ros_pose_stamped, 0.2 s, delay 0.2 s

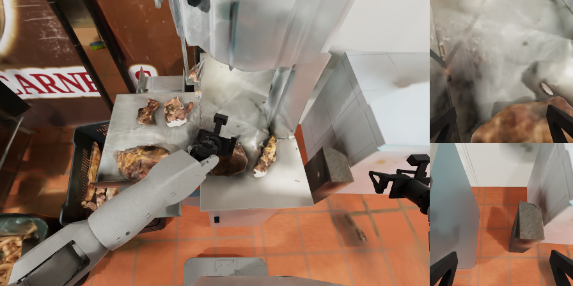R 413 -500 233, 76 3 -65, 4 -100 0, 89. L 570 43 196, 67 -21 -71, -32 -95 -2, 89. Base. Head 0 61. Camera 160 59 890, 49 0 -87, 0 -100 0
right_pose: {position: {x: 0.4130, y: -0.5004, z: 0.2333}, orientation: {x: -0.907, y: -0.016, z: -0.420, w: 0.009}}
right_gripper: {position: 0.0891}
left_pose: {position: {x: 0.5696, y: 0.0434, z: 0.1964}, orientation: {x: 0.912, y: -0.152, z: 0.378, w: 0.053}}
left_gripper: {position: 0.0885}
base: {forward: 0.0000, left: 0.0000, turn_left: 0.000}
head: {pan: 0.000, tilt: 1.058}

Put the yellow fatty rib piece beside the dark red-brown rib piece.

right_pose: {position: {x: 0.4128, y: -0.5002, z: 0.2333}, orientation: {x: -0.907, y: -0.017, z: -0.420, w: 0.010}}
right_gripper: {position: 0.0889}
left_pose: {position: {x: 0.5207, y: -0.0552, z: 0.1995}, orientation: {x: 0.919, y: -0.193, z: 0.336, w: 0.065}}
left_gripper: {position: 0.0896}
